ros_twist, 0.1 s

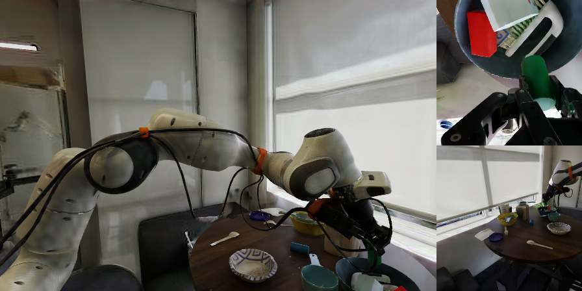R 762 -242 140, 46 -13 -88, 25 97 -2, 29. Camera 170 -537 454, 44 89 -8, 90 -44 -2

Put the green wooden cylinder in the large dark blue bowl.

twist: {linear: {x: 0.004, y: 0.005, z: -0.005}, angular: {x: 0.03, y: 0.03, z: 0.05}}
gripper: {position: 0.000}
